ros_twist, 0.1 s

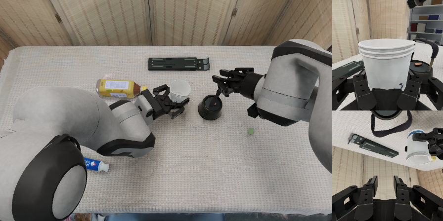R 578 -238 221, 65 53 -54, -60 80 6, 30. L 587 -115 91, 49 -86 -16, -87 -50 0, 58. Camera 197 -29 856, 39 -3 -92, -7 -100 0

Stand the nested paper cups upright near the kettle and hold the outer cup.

right_twist: {linear: {x: 0.000, y: 0.000, z: 0.000}, angular: {x: 0.00, y: 0.00, z: 0.00}}
right_gripper: {position: 0.030}
left_twist: {linear: {x: 0.000, y: 0.000, z: 0.000}, angular: {x: 0.00, y: 0.00, z: 0.00}}
left_gripper: {position: 0.057}
